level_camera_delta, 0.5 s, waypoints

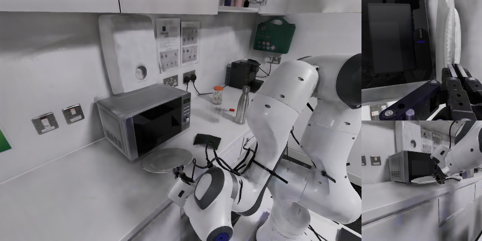R -21 547 518, -33 29 90, 11 96 -28, 5. Camera 626, 0 51 86, 100 0 0

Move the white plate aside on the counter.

R483501467500496500495
